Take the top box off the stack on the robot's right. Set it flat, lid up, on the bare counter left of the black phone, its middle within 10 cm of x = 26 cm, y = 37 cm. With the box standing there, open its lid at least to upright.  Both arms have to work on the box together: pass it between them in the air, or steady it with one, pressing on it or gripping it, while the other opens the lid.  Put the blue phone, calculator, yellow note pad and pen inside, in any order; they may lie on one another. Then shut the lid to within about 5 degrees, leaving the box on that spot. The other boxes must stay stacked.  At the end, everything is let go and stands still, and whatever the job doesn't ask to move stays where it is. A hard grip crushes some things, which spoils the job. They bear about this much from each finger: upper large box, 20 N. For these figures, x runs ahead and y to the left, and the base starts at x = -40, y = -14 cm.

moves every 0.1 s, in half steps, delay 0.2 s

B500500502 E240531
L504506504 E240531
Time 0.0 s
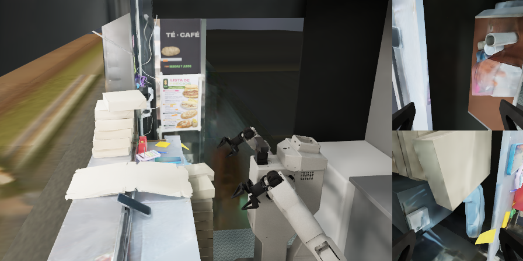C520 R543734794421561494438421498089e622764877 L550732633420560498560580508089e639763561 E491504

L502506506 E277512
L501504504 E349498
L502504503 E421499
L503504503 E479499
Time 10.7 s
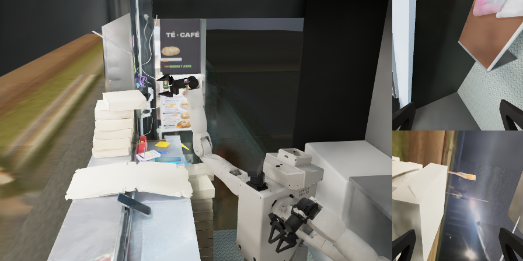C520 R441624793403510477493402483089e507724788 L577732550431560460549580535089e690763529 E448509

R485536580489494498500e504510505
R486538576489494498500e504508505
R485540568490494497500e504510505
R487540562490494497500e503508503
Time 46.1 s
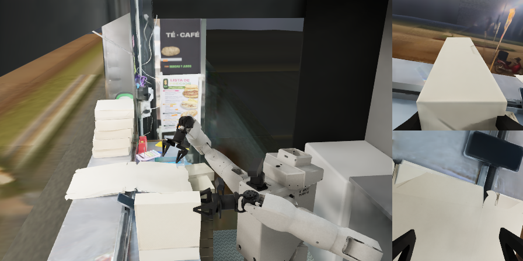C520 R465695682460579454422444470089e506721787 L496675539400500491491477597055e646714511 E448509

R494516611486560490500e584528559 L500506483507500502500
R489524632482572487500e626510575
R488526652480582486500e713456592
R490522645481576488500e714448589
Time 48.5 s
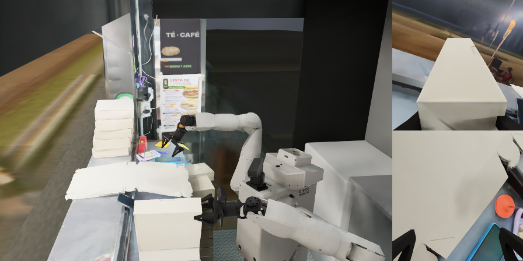C520 R457708741446583490438468571089e587677783 L496676532400499491491467594055e648717511 E448509

R496518621494564489500e511408396
R496514598497552491500e493424413
R495510568497536491500
R496510546497524492500
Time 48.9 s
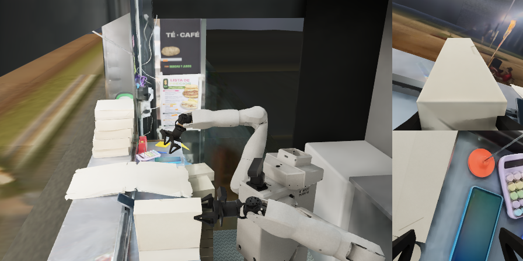C520 R456712763450587506470476592089e591663768 L496676532400499491491467594055e648717511 E448509

R498510524499512496500e483458442
R500508523499512496500e484452429
R502502523502514495500
R496498518501512497500
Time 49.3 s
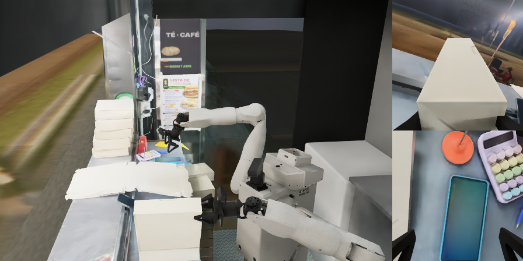C520 R456715770455589509481480596089e588656759 L496676532400499491491467594055e648717511 E448509

R498506518497508497500e477468444
R499508520497508497500e472460431
R500504517503510497500e468460424
R496498508501508497500
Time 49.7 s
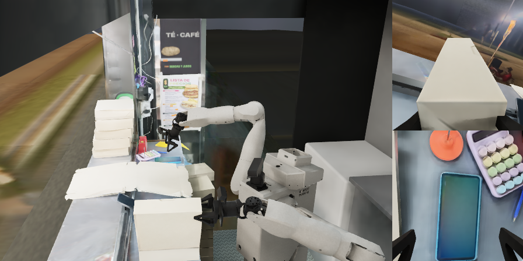C520 R456716774457590511487482598089e585650750 L496676532400499491492467594055e648717511 E448509

R500502513499508498500
R501504515497506499500e480484465
R500506506e483484466
hold
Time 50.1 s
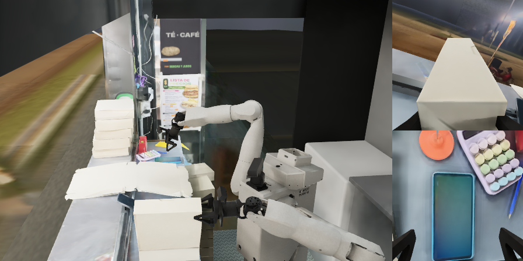C520 R455715776457590511491483598089e581646741 L496676532400499491492467594055e648718511 E448509

R498496494
hold
R503500503
hold
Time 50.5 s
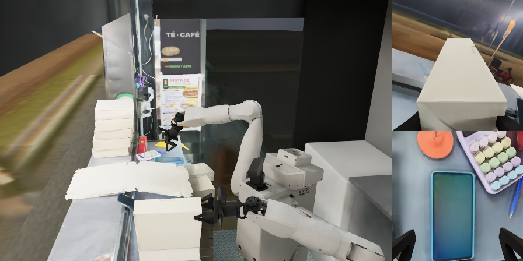C520 R455715775459590513491482598089e579644738 L496676532400499491492467594055e648718511 E448509

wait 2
R498530501
R498560501
R502572499e475494490
R500578496e469494492
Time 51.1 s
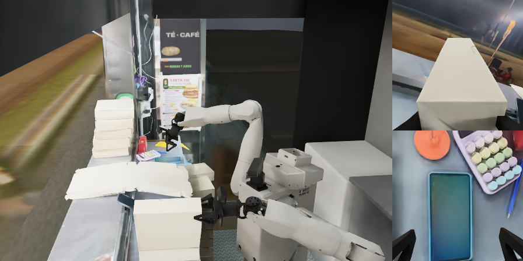C520 R454718777457589514492481598089e578644738 L496676532400499491492467594055e648718511 E448509

R499566498
R498554494
R500548496
R502532499
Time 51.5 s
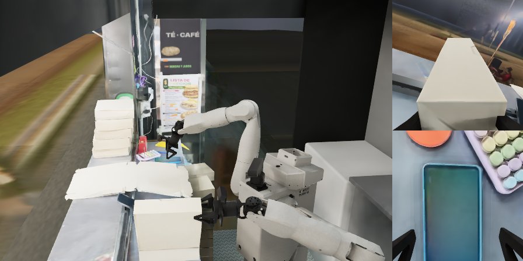C520 R454731776458590514492481598089e574644738 L496676532400499491492467594055e648718511 E448509

R501522497
R499520498
R501516502
R500512504
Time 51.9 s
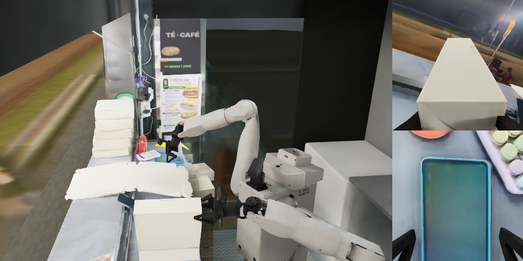C520 R454735776458590514492481598089e573644740 L496676532400499491492467594055e648718511 E448509

R499506509e503508520
R498504511e504510522
R497502510
R498504507489500500500
